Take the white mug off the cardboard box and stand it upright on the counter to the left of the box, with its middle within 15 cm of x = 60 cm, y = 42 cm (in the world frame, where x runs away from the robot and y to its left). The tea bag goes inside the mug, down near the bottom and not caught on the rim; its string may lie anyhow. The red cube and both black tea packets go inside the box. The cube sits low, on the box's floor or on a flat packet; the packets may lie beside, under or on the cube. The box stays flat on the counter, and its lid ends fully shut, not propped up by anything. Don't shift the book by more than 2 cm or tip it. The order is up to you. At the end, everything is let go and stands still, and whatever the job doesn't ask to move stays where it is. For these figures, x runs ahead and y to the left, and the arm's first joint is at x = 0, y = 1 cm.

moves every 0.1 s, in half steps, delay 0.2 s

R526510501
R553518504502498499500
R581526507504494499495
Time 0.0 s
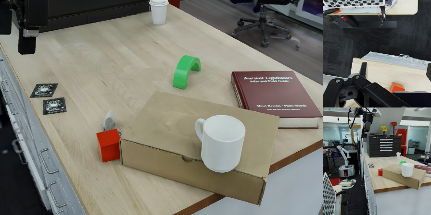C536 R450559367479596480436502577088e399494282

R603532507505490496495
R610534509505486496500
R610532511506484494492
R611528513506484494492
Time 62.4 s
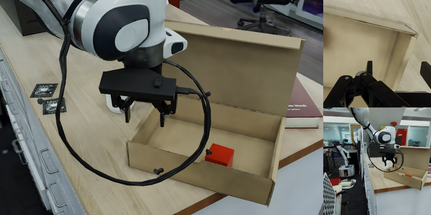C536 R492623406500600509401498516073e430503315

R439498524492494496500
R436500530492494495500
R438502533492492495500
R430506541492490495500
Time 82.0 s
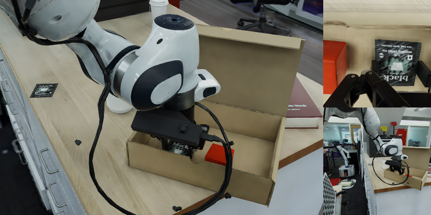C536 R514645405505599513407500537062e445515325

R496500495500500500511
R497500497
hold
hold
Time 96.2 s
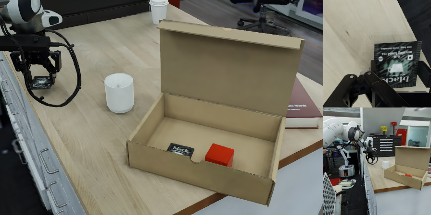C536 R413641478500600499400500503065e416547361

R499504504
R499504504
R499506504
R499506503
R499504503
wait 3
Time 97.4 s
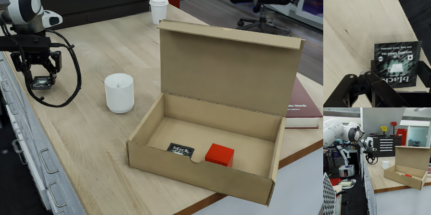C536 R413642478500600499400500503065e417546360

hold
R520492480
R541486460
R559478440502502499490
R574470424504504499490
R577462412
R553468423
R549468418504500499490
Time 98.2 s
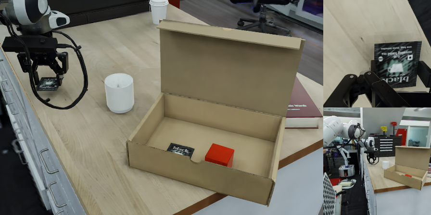C536 R422640473500600499400500506065e419541357

R548472416504500501490
R555472412506502500490
R545476424
R550474422506500500490
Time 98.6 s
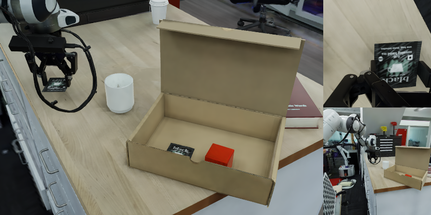C536 R430636465500600499400500509065e423531351

R551472418506500500490
R560470412508502499490
R547474425506500500490
R550472422508500497490
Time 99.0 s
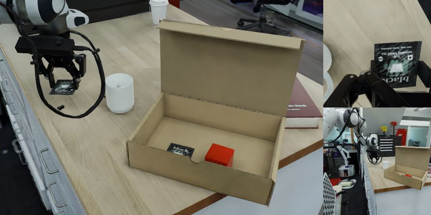C536 R438633457500600500401500513065e425524345

R552472419508500497490
R557472416508502497490
R544476427508500499490
R547474425508500499490
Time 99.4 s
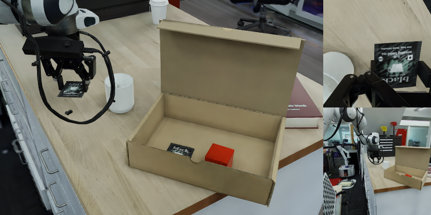C536 R447629448501600502401501516065e427517338

R550474422508500499490
R559472417508502497490
R547476430508500497490
R548476427508500497490
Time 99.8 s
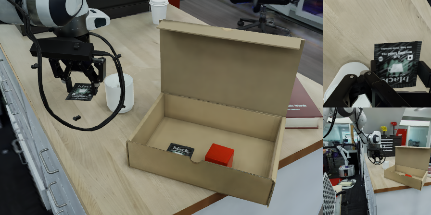C536 R454627441501600503402500519065e427513333

R550476426508502497490
R558476419509502497490
R546480432509500497490
R549480431509500497490
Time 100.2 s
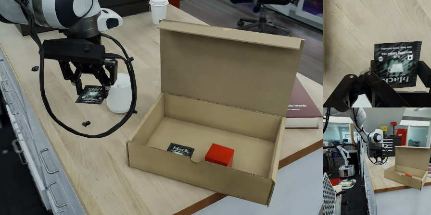C536 R463624433501600504403500522065e428509327

R553480430508502497490
R562478424508502497490
R550482437508500497490
R554486438509500497490
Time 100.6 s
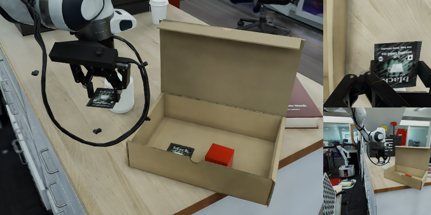C536 R472621426501600505403500526065e428506322

R558488438509502497490
R568490435509502497490
R552492445507500495490
R557496447507500495490
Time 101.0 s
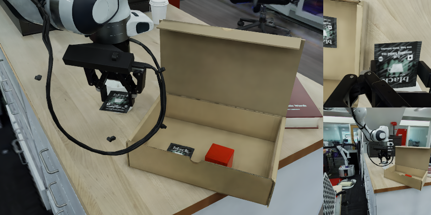C536 R483620418502600507404500529065e429504319

R561500450509502495490
R572504446509502497490
R556504454507500495490
R561516458507500495490
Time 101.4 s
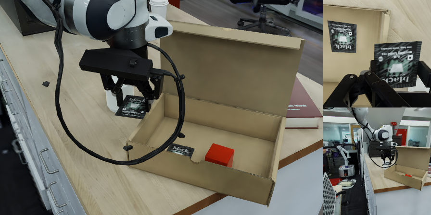C536 R491620413502600508405500532065e430504317

R562528465507500495490
R571540468508502497490
R558536472508500497490
R557550481508500497490
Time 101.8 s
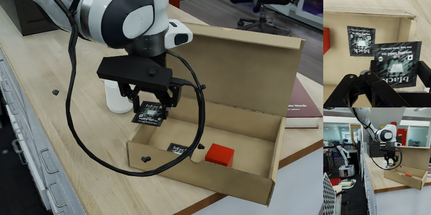C536 R500621408503600509406500535065e433505316

R555562488507500495490
R556570495507500495490
R548560497507498495490
R536558500505498496490
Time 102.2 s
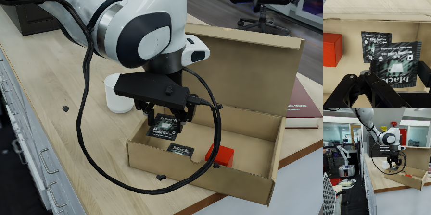C536 R508629405504599510407500538064e437507318

R527550503505496496490
R518546504505496496490
R514540503505496496490
R513534502505496496490
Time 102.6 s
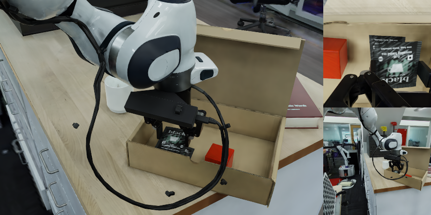C536 R511637404504599510408500539064e442511321

R513528502505494496490
R515522501505494496490
R515520501505496496490
R515520499505496496490
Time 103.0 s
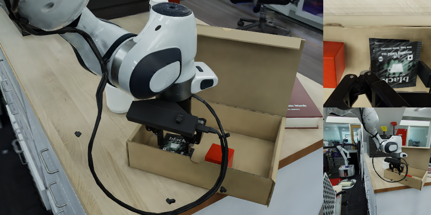C536 R512642405504599510408499539064e444513323

R513522500505496496490
R511516500505496496490
R511510500505496496490
R511504500505496496490
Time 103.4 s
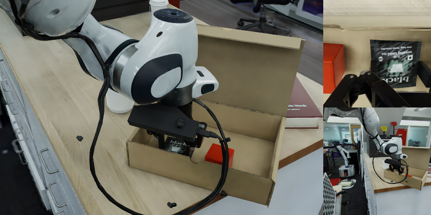C536 R512645405504599510408499539064e445514324

R511502500505496496490
R510500498505496496490
R508502497505496496490
R501502496
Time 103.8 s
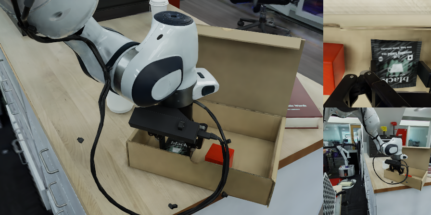C536 R513645405505599511408500538064e445515324

R496504495
R492502496
R490500497
R493498498
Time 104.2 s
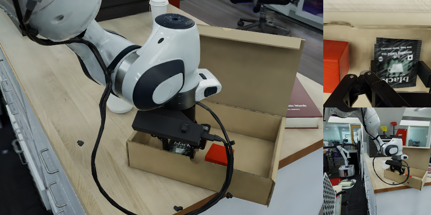C536 R514645405506599513407501537064e446515324

R495496498
R497494497
R499494496
R499494496
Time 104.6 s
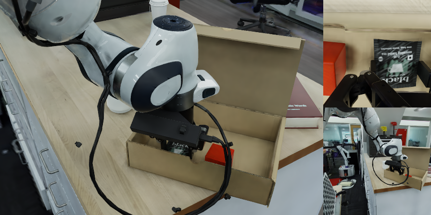C536 R513646405505599513407500537064e446515324

R499494498500500500516
R499496498498500501516
R497496499498500501516
R497498499498500501511
hold
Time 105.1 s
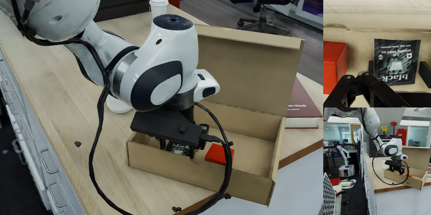C536 R514645405506599513407501537078e445515324

hold
hold
hold
hold
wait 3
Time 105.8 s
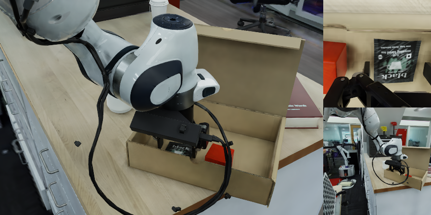C536 R513645404505599513407500537081e445514324

hold
hold
hold
hold
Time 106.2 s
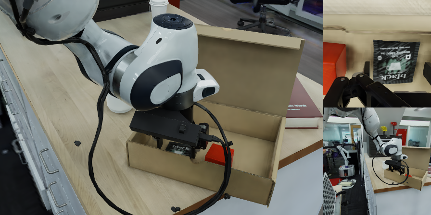C536 R513645405505599512407500537081e445514323

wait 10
R502472499
R502442499
R488410496495492493500
R472386489491484486500
R454388489483476476500
R439398490479470471500
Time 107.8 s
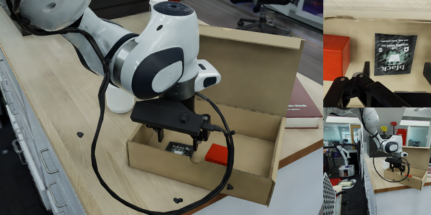C536 R514636405507599510406503534081e441511321

R431420497478466470494
R432436506478466470494
R439448514478466468492
R446454522478464468500
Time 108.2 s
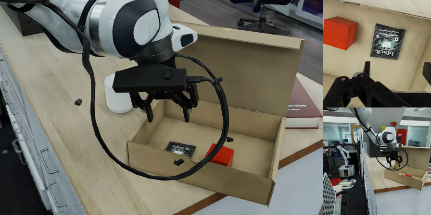C536 R506621407522597502404522517074e432505318

R450460531476464468500
R452462537476464468500
R455462546476464468500
R460460553476464468500
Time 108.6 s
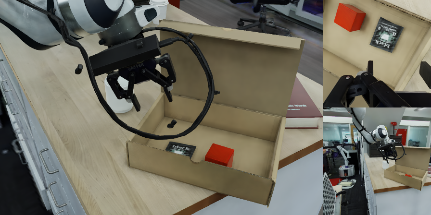C536 R499613411540592495408539496072e426503317

R462460561476464470494
R467460567476462470494
R474462573476462470492
R477466578475462471500
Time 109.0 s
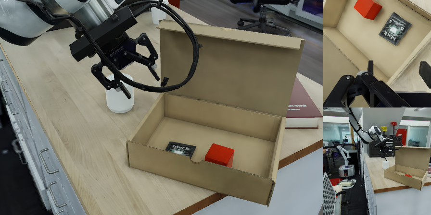C536 R493604419559581493421555473065e422503320

R483468583473462472495
R487468588470460470500
R493466592468460471500
R497466592468460471500
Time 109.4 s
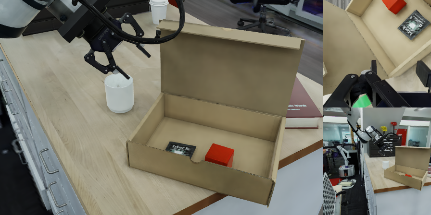C536 R491595429573568495438564454060e420505324

R504466594466460472500
R509468595466460472500
R514486578472468481500
R515504558479478490500
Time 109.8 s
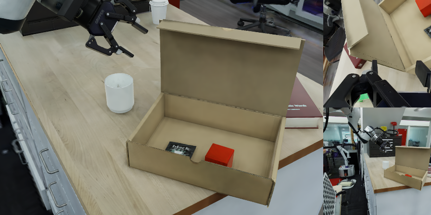C536 R492587439583555500457566439060e419507328

R514518539484484497500
R515522531487488498500
R512522528487488500500
R512524528488488502500
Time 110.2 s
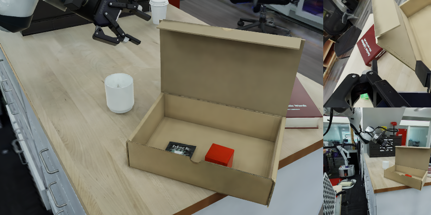C536 R495584445587549503465565432060e419510331

R510526526488488502500
R504528524491490503500
R500530523491490505500
R497530520491490505500
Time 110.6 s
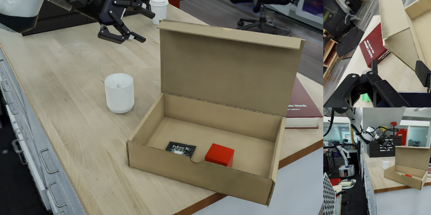C536 R498583446588548503468564431060e420510332

R494528519492490507500
R494528519492492507500
R494530519494492506500
R494528517494492506500
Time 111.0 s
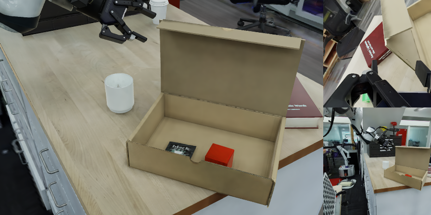C536 R498584446588547503469563429060e420511333

R495524515496494506500
R496514508499496504500
R499506503
hold
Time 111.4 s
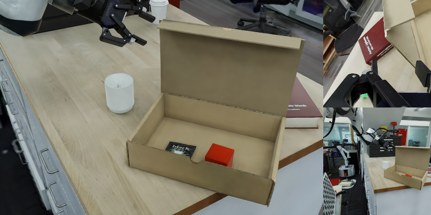C536 R497587449587549505470561427060e421512335

R499498496
R499498496
R496498495
R496498495
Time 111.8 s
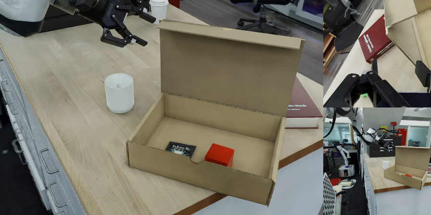C536 R498587449587549505470561427060e421512335

R496498495
R498498494
R498498494
R498498494
R499498496
R499500496
R499500496
R499502496
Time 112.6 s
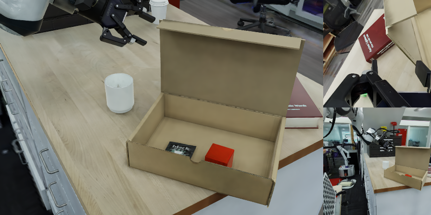C536 R497587449587550506469562427060e421512334

R499502496
R522502484
R545502473
R553502453
R550502437
R521508422
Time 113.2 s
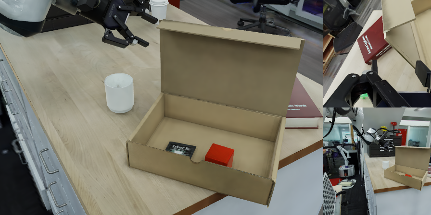C536 R501588446586550504468561428060e422511333

R492512414
R476512423
R470522424502496495500
R470530424504496494500
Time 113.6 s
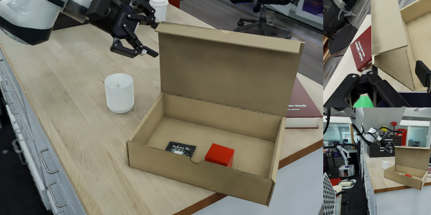C536 R504590435586552503467559427060e422507327

R473530433504498494500
R475540437505498496500
R476546439505498496500
R480542450505496496500
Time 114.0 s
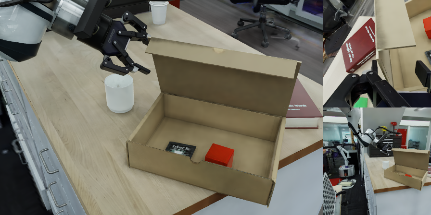C536 R499596424585552502466559426060e420504321

R481548454506496494500
R482554457506496494500
R487556464506496494500
R488558472507496495500
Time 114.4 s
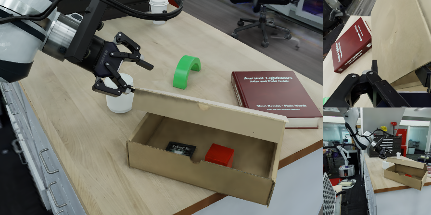C536 R496605416585552502466559426060e419502319

R489552483507496495500
R490550491507496495500
R489546500504496494500
R486542507504498494500
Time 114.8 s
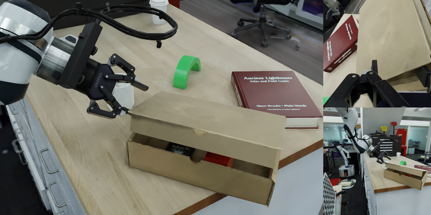C536 R493614409585552503467559426060e419502319

R488530515504498494500
R489522521506496494500
R489514523506496494500
R491512522505498492500
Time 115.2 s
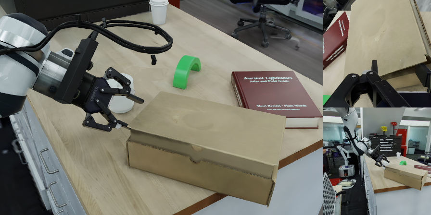C536 R490620408585553503466558426060e419503321

R493508522505498492500
R494506524505498492500
R494504524504498492500
R494502524503498490500
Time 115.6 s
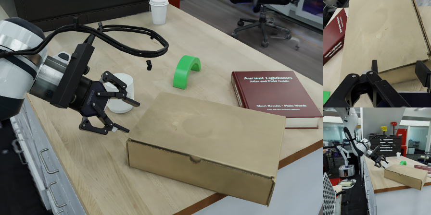C536 R488623409585553504466559426060e419504322

R494502524503498490500
R497500522505500490500
R501498521505500490500
R505496519505500490500
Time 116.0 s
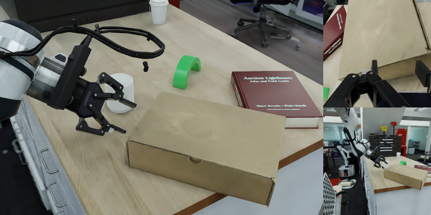C536 R486624409584554504467558426060e419504323

R509494518503500490500
R509494518503500490500
R509494518503500490500
R507496519504500492500
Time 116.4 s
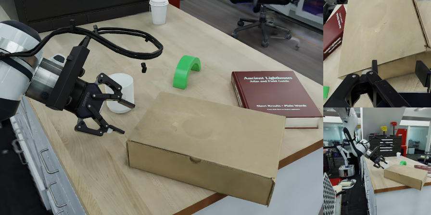C536 R486624409585553504467559426060e419505323

R506498517504500494500
R505500513
R505500507
hold
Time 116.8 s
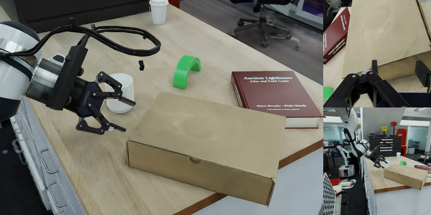C536 R486623411586550505469561427060e419505325

hold
hold
R501498496
R501498496
